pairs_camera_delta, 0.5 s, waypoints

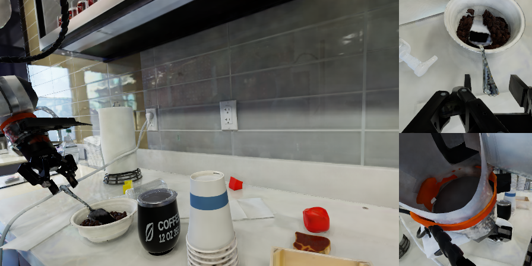R -368 148 573, 65 74 -17, -33 8 -94, 53. Camera 283, -6 -99 -9

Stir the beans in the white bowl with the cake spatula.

position x=+2 y=+9 z=-1 rotation rx=+1.7 ry=+0.5 rz=+0.3 grip=+1
